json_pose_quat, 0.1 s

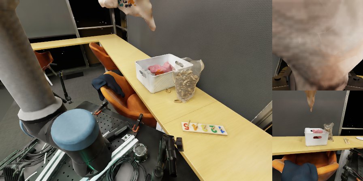R 606 323 621, 52 47 -71, -76 64 -13, 40. Camera -77 -257 536, 68 40 -61, 49 -87 -3
{"arm": {"position": [0.606, 0.323, 0.621], "rotation": [0.366, -0.414, 0.827, 0.104], "gripper": 0.040}}

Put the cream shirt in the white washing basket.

{"arm": {"position": [0.605, 0.319, 0.625], "rotation": [0.371, -0.414, 0.826, 0.101], "gripper": 0.000}}
